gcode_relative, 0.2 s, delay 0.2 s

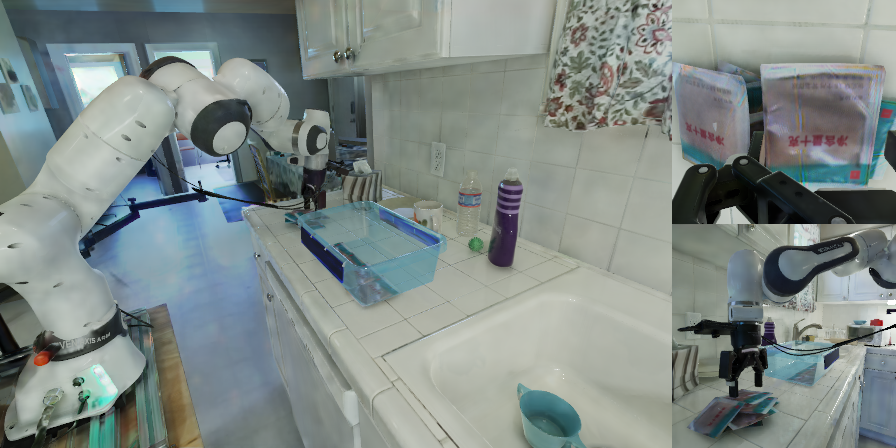R 637 273 37, -11 10 -99, -8 -99 -9, 88. Camera 156 -695 438, 47 79 -38, 84 -53 -7

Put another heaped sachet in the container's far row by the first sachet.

G91 G1 X-0.4 Y0.2 Z-0.2 A0.0 B0.0 C0.0 S88.2
